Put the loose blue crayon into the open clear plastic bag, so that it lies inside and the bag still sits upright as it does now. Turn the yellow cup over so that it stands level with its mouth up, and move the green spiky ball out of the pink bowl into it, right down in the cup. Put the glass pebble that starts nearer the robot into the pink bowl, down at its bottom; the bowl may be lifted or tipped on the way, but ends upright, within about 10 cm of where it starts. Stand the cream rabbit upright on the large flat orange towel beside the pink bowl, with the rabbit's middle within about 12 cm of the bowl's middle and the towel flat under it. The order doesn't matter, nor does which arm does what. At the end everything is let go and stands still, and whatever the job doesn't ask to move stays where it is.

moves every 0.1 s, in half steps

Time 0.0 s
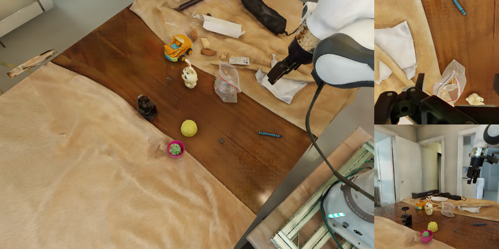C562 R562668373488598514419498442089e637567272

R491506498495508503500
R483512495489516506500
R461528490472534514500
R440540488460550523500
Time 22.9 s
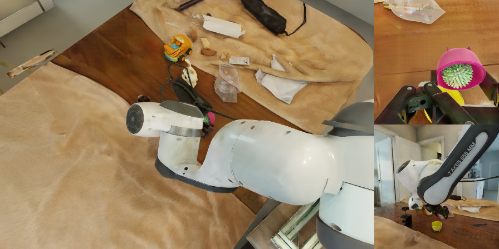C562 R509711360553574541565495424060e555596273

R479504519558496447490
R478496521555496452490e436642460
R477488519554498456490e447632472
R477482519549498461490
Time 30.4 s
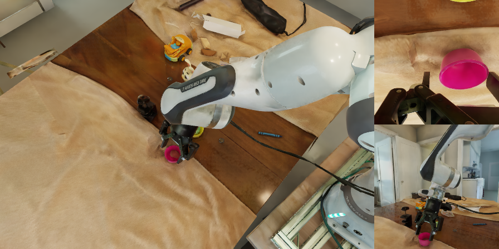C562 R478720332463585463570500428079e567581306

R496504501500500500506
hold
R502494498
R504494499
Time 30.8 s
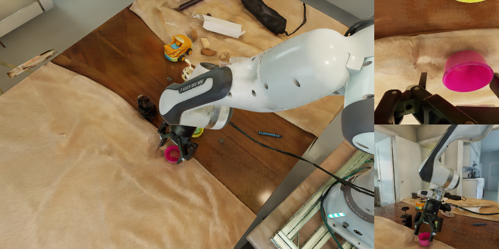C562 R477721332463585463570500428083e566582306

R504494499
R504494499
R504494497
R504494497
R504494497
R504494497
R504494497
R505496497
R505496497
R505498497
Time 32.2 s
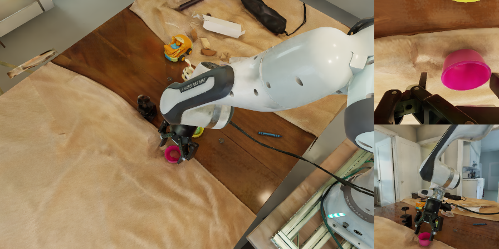C562 R478720332463585463569500428083e567581306

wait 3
R505488503
R508476507
R524446517504502497500
R543420528505504493500
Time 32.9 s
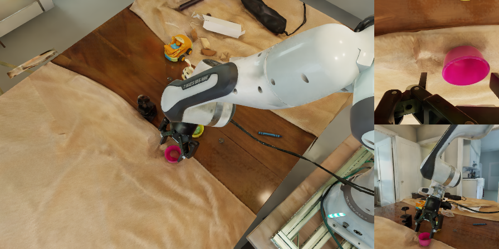C562 R478717334462585464569501428083e570579306

R579406537512512479460
R610402536518518470460
R642436534526528458464
R660470534535534452473
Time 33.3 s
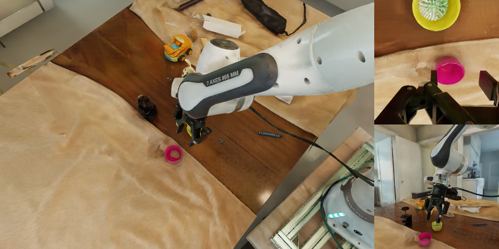C562 R494705341474593475563497422055e583571304

R666518533537536451483
R662550533537536453493
R629572530531530463500
R598582531527524472500
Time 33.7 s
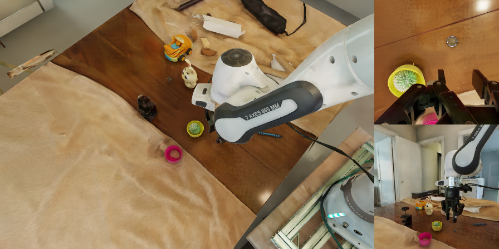C562 R518712345495600492549496413042e592567303

R552570524519514484500
R521558524514508491500
R499538525511504496500
R488524523510504498500
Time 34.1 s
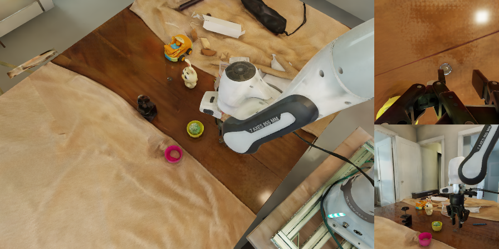C562 R525719346500600496545497411042e588568303

R483514518508504500500
R481508516508504500500
R481506514506504501500
R481506514506502501500
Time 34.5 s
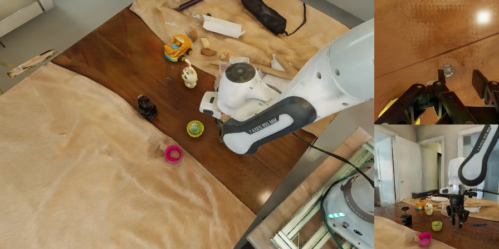C562 R524720346500600498544498410042e587568302

R484508513506502499500
R486506511
R491504508
R495502507
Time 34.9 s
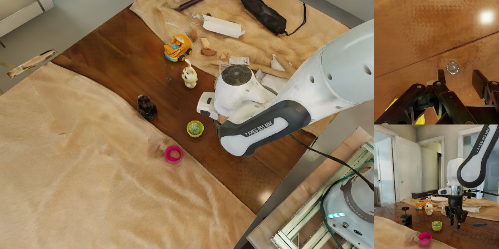C562 R522721347500600500544500410042e585569302

R499500506
R503498504
R504496501
R504496501
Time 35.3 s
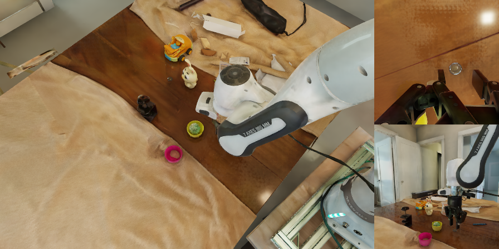C562 R522721348501600500543500410042e584570302

R504496499
R504496497
R502496498
R501496496
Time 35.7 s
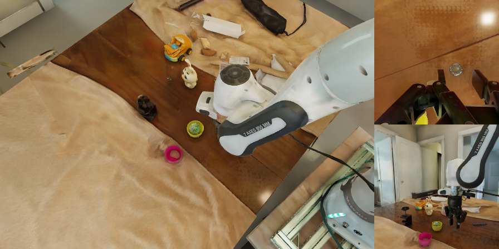C562 R522721348501600500544500410042e584570302

R501496496
R501496496
R502498498
R504498497
R504498497e510496508
R504498497
R504498497
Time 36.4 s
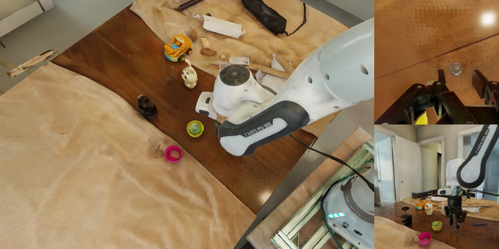C562 R522721348501600501544500410043e585570302

R504498497
R503502495
R501506496
R499512496
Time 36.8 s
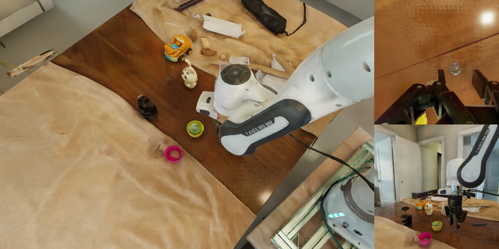C562 R522721348500600500544500410043e585569303

R498516498
R496518501
R495522503
R493528506
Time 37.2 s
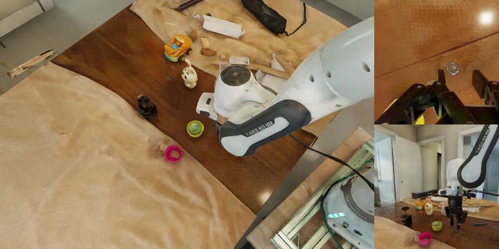C562 R523721347501600499544499410043e585569303

R493530508
R491534508
R490536510
R490534510
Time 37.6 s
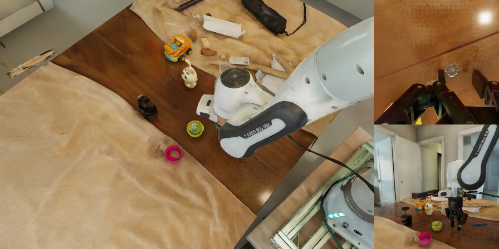C562 R523723346501600499543498410043e584570303

R490530512
R489528515
R489526515
R487524515
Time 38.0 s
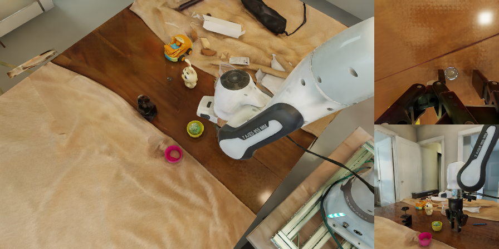C562 R523725346501600499543498410043e582571304

R486524513
R486524513
R486526513
R487526515
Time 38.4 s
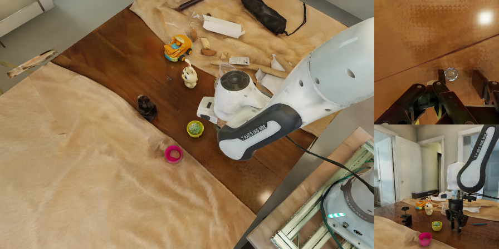C562 R523725346501600499543498410043e582571304

R487526515
R487524515
R485522515
R485522515
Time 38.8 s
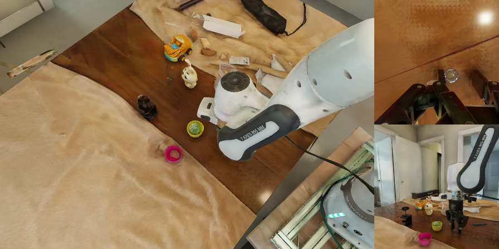C562 R523726346501600499543498410043e581572304

R485520515
R486518513
R492514510
R500500500500500500500
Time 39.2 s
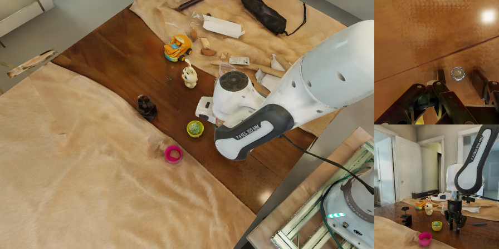C562 R522727348500600499544500410043e579572304

R500500500
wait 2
R502498500
R502496500
R502496500
R502494500
R502494500500500500460
R502494500500500500460
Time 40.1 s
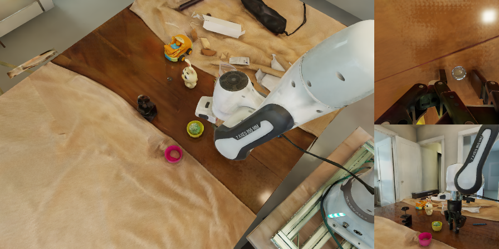C562 R521727348499600500544500410034e579572304

R502494498500500500461
R505496497500500498471
R507498494500500498481
R507498494500500498482
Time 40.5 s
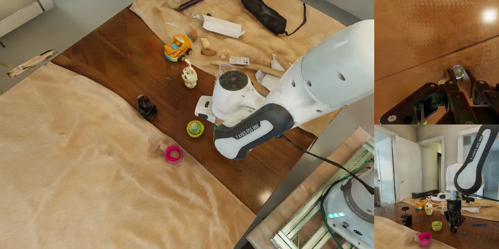C562 R521726348499600500543500410018e579572304

R507498494500500498482
R507496496500500498482
R507496496
R505496497
R503496495
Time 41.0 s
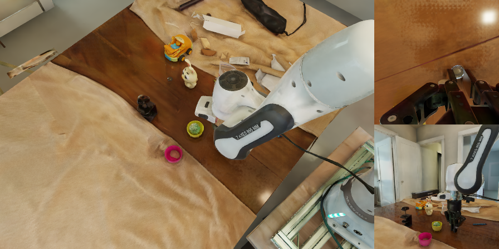C562 R521726348500600500544500410018e579572304

R503496495
R501486496
R500476498
R480452492500506502490
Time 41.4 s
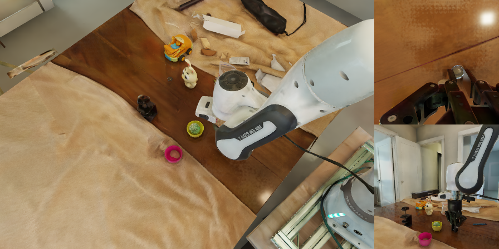C562 R522725348501600500543499410018e581572303

R461430488498512502490
R421422472499526504490
R386420463499538504490
R358430456500546502490
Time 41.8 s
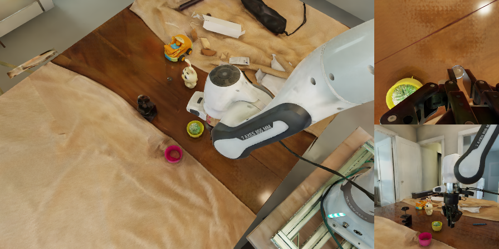C562 R513715342500600499531499405018e585569301

R343442455502550500490
R340464458504552499490
R339484464504552497490
R364518475504544497490
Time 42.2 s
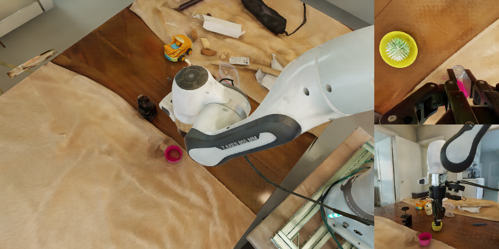C562 R493706334499600499506499400018e581571297

R384544483504534497490
R416556491502522498490
R440558496500512498490e428548499
R456542497498506500490e450534504
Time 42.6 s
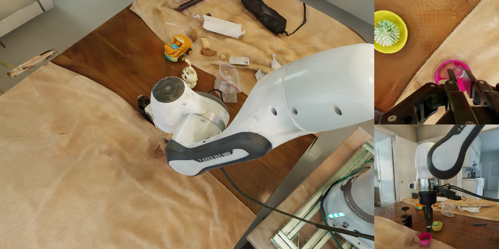C562 R485711332502600501495501400018e572576294

R463528500
R467516501
R469510500
R469510498
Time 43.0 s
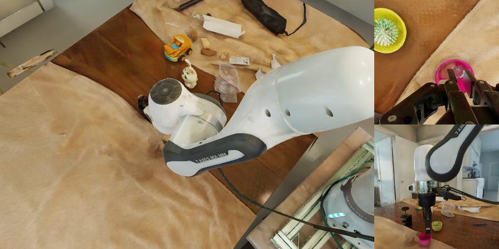C562 R484713333502600501494501400018e570577295

R471512498
R473512499
R482512502
R488510502
